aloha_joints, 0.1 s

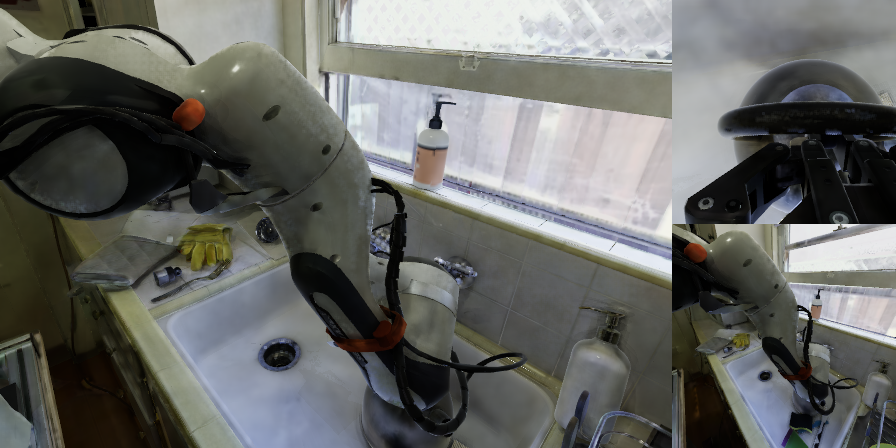R joints -40 54 11 -89 -150 192 -56, 615 -250 6, 50 -5 -86, -15 -99 -3, 16. Camera 174 -527 575, 59 67 -46, 76 -65 2
[-0.703, 0.935, 0.198, -1.557, -2.609, 3.349, -0.974, 0.18]

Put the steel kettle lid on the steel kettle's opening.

[-0.716, 0.967, 0.205, -1.541, -2.595, 3.351, -1.026, 0.00]
